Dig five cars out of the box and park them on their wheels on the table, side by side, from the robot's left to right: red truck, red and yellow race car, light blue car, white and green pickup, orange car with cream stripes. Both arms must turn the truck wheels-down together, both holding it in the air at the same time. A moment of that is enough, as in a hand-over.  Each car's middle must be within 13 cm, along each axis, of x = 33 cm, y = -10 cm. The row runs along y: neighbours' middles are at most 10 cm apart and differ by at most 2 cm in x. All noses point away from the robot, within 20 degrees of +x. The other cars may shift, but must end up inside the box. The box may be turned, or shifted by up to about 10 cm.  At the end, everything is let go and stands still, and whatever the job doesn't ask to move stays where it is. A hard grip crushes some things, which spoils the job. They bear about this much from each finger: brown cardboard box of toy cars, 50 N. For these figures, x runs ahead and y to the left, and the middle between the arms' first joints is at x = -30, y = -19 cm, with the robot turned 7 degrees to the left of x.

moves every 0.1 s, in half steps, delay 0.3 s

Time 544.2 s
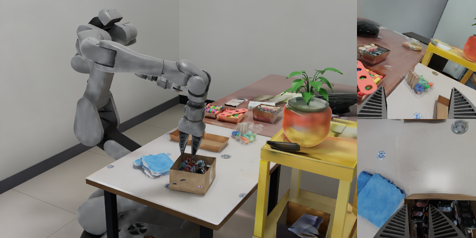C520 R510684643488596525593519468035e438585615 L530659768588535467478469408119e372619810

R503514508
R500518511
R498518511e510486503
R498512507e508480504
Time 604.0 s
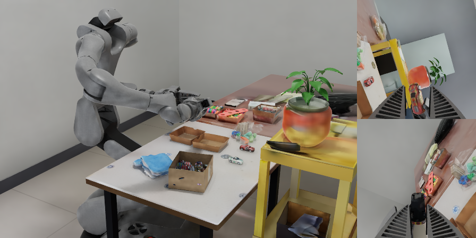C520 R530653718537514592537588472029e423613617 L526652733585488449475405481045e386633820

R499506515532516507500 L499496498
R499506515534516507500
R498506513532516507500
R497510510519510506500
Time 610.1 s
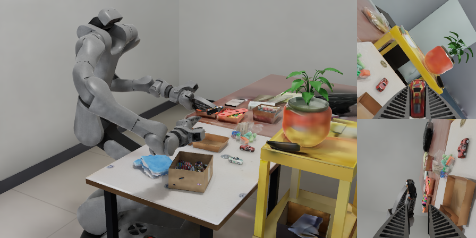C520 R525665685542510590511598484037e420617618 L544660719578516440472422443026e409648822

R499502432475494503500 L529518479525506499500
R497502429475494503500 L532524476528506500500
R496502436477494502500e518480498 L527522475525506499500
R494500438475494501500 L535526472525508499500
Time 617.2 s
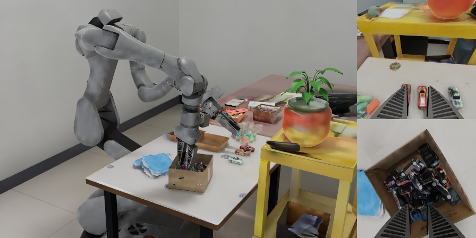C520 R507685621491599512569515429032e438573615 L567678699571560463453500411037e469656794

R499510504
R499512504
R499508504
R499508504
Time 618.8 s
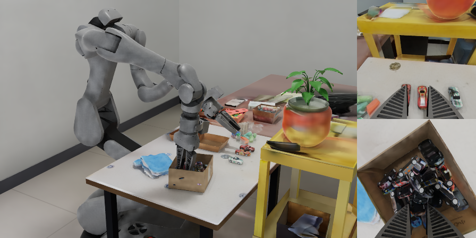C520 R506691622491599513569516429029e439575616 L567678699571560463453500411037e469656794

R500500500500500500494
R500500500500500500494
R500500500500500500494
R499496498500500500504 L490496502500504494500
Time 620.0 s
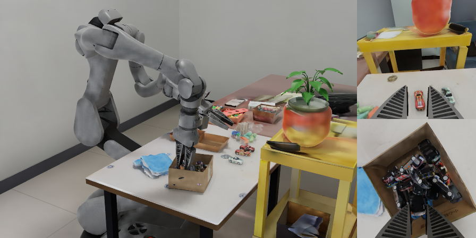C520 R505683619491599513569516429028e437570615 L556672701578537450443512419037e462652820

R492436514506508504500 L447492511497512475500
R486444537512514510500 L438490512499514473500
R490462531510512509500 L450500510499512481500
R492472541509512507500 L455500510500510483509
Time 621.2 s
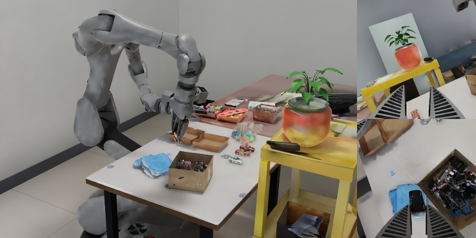C520 R498659644484591537547540421028e436560617 L525662707573495432440541432045e452638844

R485484559514518508500 L449484506504504475500
R485484565516522509500 L451482505503506473500
R486490554513518506500 L461488504503504480500e477502502
R485488552515520507500 L462484501504504477500e475504503
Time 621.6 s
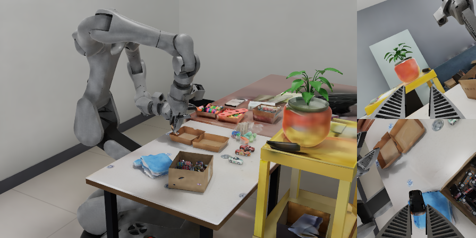C520 R495656658486586550534551421028e434560616 L514658709569483430446553435045e450637845

R487478564520524508500e476492494 L455480499504506471500
R489486540513516506500e483480500 L473488501503504480500
R503476531510516505500 L478486499503504480500
R503466548518522508500 L469478496504506471500e492502501
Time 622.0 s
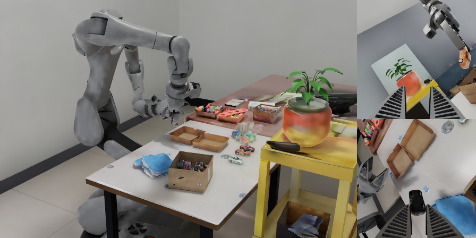C520 R493653671491578562518563424028e431561615 L505653709562472426456565438045e448637846

R498458548519526512500 L468476495506508464500e494500500
R499454543519524512500e480474503 L471478496505508466500
R496470525512514509500e489468506 L485488499504506482500
R505468519510510505500 L491488499503504484500
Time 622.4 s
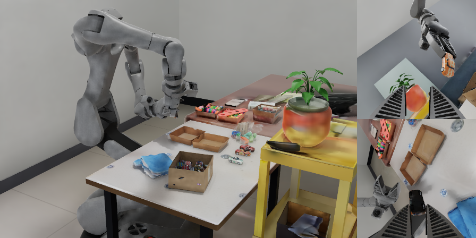C520 R494646680497570572503572430028e428559614 L500649708552463423468575442045e448637846

R503464525513512506500 L488484496503506480500e496502499
R499468522512512509500 L490486495503506480500e493502498
R495476517507508508500e496478506 L488496496502504489500
R496476518507508508500e496478506 L487490494503506480500
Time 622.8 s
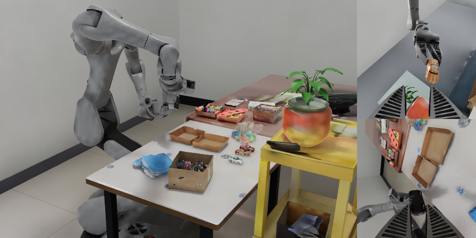C520 R494640685502562578492578438028e425555615 L497645707543457420479581445045e449636846

R503466525511512507500 L486480492504510469500
R499478515508508504500 L495484493505508473500
R498492505 L498490494503506480500e505502496
L499494496502504487500e494506496
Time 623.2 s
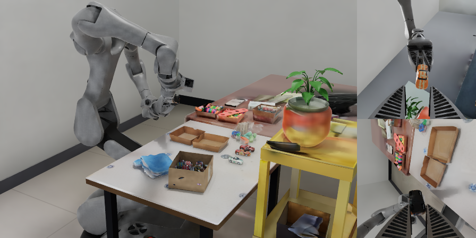C520 R494634689505557582482581445028e424552615 L494643706532454417489585448045e450636846

hold
hold
hold
hold
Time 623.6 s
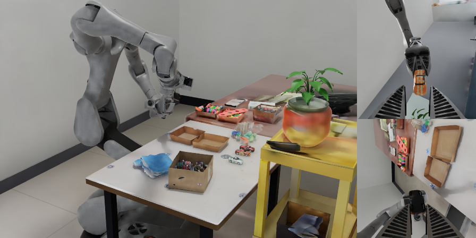C520 R494633690505556583481582446028e423552615 L494641705525452416497586450045e452637845

hold
hold
hold
L502496487500500500495
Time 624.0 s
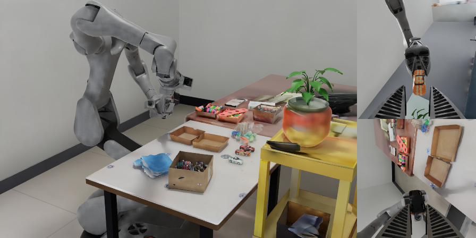C520 R494633690505556583481582446028e423552615 L494641705525452416496586450045e452637845

L506494475499500498495
L507486472
L508486476
L506486481
L504488488e487510494
L505488492e485508495
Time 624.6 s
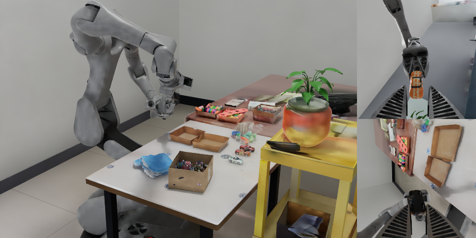C520 R494633690505556583481582446028e423552615 L495640700524452416496587450040e452639843

L501490491
L501492491
L501490491
L502490489
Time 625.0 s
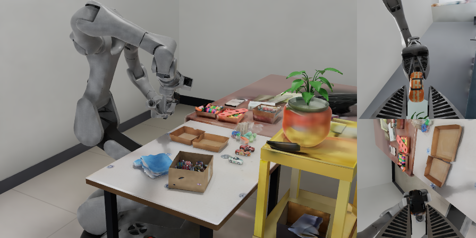C520 R494633690505556583481582446028e423552615 L496639698525452416497587450040e451641841

L501490491
L501492496500500500495
L501494497500500500495
L502496499500500500492e490504497
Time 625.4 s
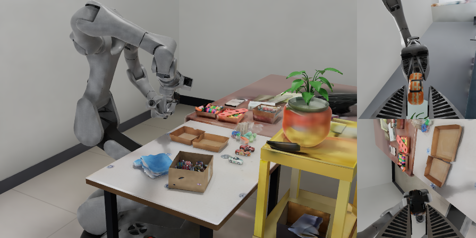C520 R494633690505556583481582446028e423552615 L496638696524452416497587450040e451642840

L503496501500500500492e490504497
L498498501498500501492
L500500500500500500492
L500500500500500500495
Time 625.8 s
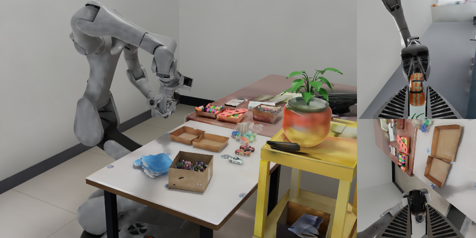C520 R494633690505556583481582446028e423552615 L496637696524452416497587450028e450642840

L500500500500500500495
L500500500500500500506
R502498499501500502514
R502498499501500502510
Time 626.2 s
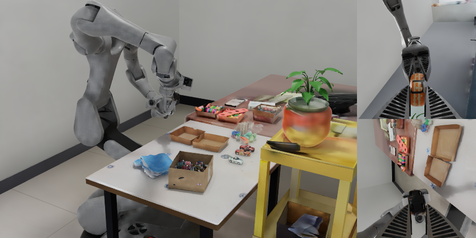C520 R494633690505556583481582446028e423552615 L496637696525452416497586450027e450642840

R498500501500500500506
R496500501
R498488482
R498478465
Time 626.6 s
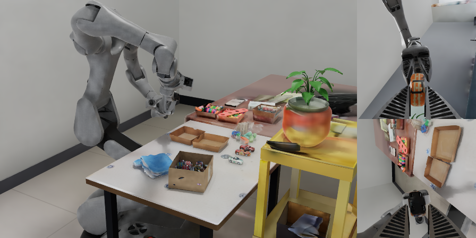C520 R494633690505556583481582446037e423552615 L496637696524452416497586450027e449642840

R497482452495498491500 L510506498499502509500
R500494447489498483500 L518512498496504518500
R500508442488496479500 L525516497496506523500
R501520438486494480500 L525518497496506523500
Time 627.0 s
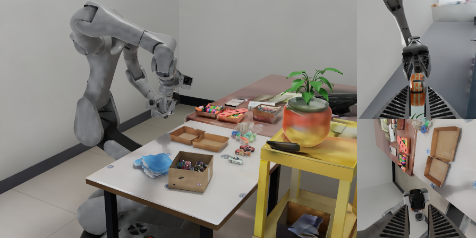C520 R494631684506557582483581444037e421554614 L497637696525453416495586450027e450643840

R500524442487494481500 L525518497495506521500e502510487
R501528444488492483507e480508497 L524518496496506523500e500510487
R501532444486490486507e489500500 L526516497494506524500
R500538441483490487505 L525516497494506524500
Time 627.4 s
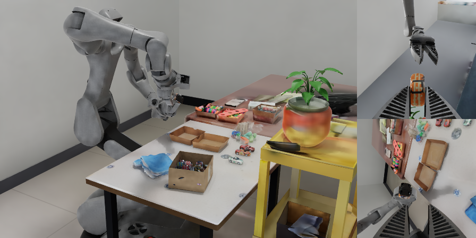C520 R493635671511564576496576436037e415558613 L501641696529454416479583448027e451644838

R500522466489494493500 L516510498497504514500
R498524467490492495507 L516510498498502513500
R497540450483486495507 L522516496497504522500
R498546443482484496505 L524518496496506525500
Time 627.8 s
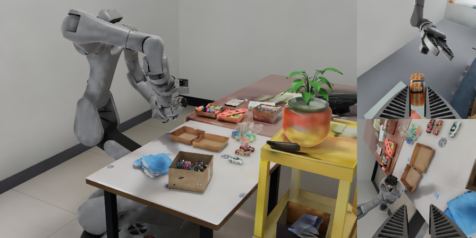C520 R493641661511570570506570429042e413559612 L506644695533456416465577446027e452645836

R500528466489490498500 L514510497497504514500
R498530467489488500507 L518512498497504516500
R495544451483482500507 L528518496496504525500
R496542455483482500500 L524518496497504522500
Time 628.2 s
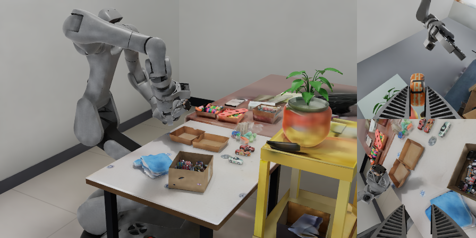C520 R492648652507577564514562423048e415559612 L510647695536459416454570446027e453646835

R495544457482478502506 L528522494497504527500
R492552450480472503506 L537528495497506533500
R495534468488482502500e527510503 L522518496499504520500
R495530474489480504500e527510503 L524518496499502522500
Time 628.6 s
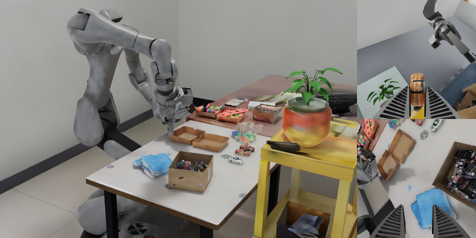C520 R491656643499584555524553419055e420558613 L515651694541464416440559446027e454646835

R490538465485474505500 L535528491499502532500
R493540464484466504500 L541532489500502536500
R495536468484466504500 L542534487502502535500
R494534472486464503500 L541536483505500537500
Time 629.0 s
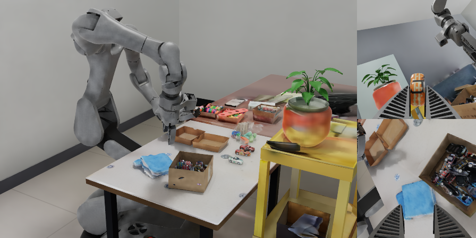C520 R490663635489589545537545419058e427558614 L521656693545472416429545446027e456646834

R493530475486464503500 L543536482505496537500
R494526477488464502500 L541536479507494536500e492504496
R493524481490462502500 L542536476509492535500
R494520483492462501500 L538536471511490536500
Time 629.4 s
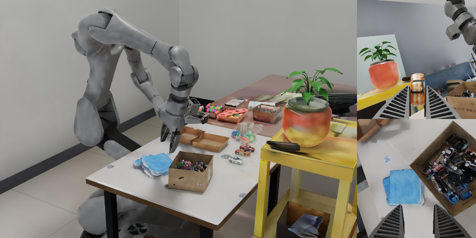C520 R490669629479593531555538426058e434558617 L530663691552486416419526447027e457646834

R493518486492462501500 L538536469514488533500
R493516486493462498500 L539532467515486531500
R495514487495462498500 L538530463515484531500
R500510487495462498500 L534530458515482529500
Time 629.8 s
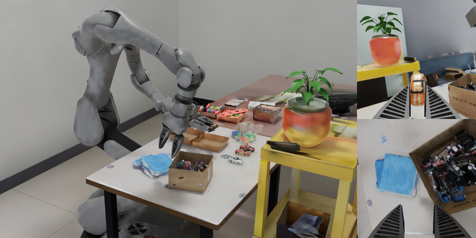C520 R489673625472594518573533440058e437557618 L538672686559507419419510442027e457648830

R500508489494462496500 L530528455514482527500
R499506492495468498500 L530526453516482526500
R500504494495474498500 L528522449518480525500
R500504494497484499500 L524526449518480525500e513522361
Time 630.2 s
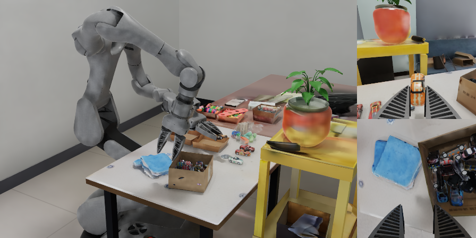C520 R488675623471595507587530461058e438555619 L546680679565529430426501432027e460653817

R499500496499492498500 L521526446516480526500
R498500494 L521526448515478524500
Re504492505 L519524446517478524500
Re506492506 L512524451515480522500
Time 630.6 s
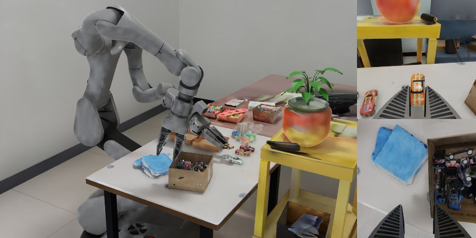C520 R489676622471596502591528471058e438554620 L552687671567550446438498422027e463657793

L506520453514482520500
L502524470509488514500
L497524480502496506500
L503528497e512498504
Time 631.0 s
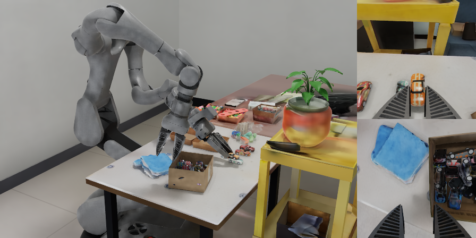C520 R488676622472596501592528471058e438553620 L556694664566566464452500412027e465654770

L502526499e514500510
L503514503502500499514
L501504502502500499511
L497498499500500500506
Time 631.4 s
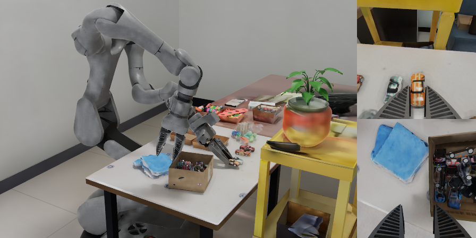C520 R488676622472596501592527471058e438553620 L555699661565568465453499411027e466652764

hold
L488484502
L477468508
L475454520498502494500
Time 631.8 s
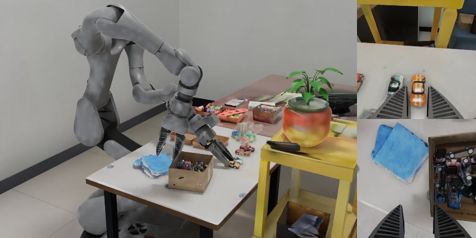C520 R488676622472596501592527471058e438552620 L556699662565568466454500411037e466652765

L477446530494502489500
L487470528497500492500
L492476531498500494500
L494470530497500492500
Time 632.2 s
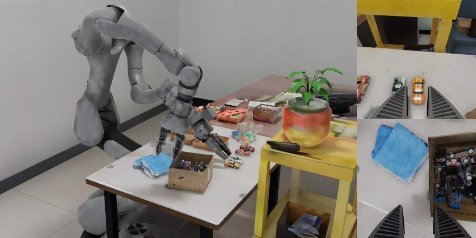C520 R488676622472596501592527471058e438552620 L552690665568564464453499412037e463654767

L496470529499500492500
L496478525500500494500
L497484520
L495488517501500496500
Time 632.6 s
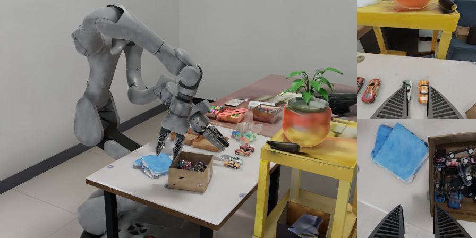C520 R488676622472596501592527471058e438552620 L551684670571560463454499411037e460656772

L497488514
L498490511
L500492511e487502498
L500494511e485502499
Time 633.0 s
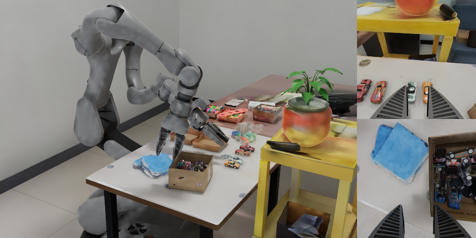C520 R488676622472596501592527471058e438552620 L550680673572558462454500411037e458657774

L496492506
L498492507497500499500
L499494509
L500498506
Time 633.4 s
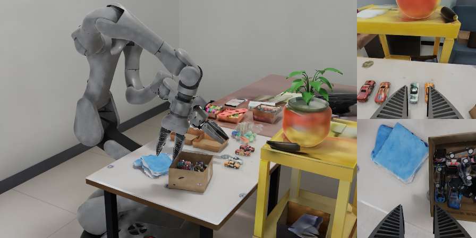C520 R488676622472596501592527471058e438552620 L550679674572558462454500411037e456658774

hold
hold
hold
R500508500
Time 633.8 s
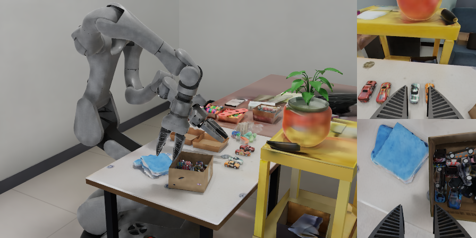C520 R488676622472596501592527471058e438553620 L550678675573557462454499411037e456658775

R499516503
R495520504
R493522505
R493522505
R492522503
R494522502
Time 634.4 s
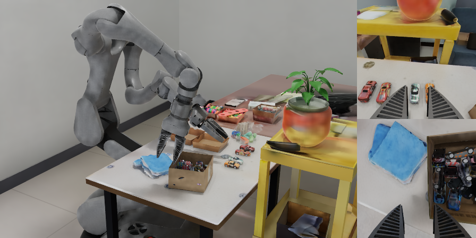C520 R489679622472596501592527472058e439554620 L550678675573557462454499411037e456658775

R494522502
R494520502
R496520501
R496520501
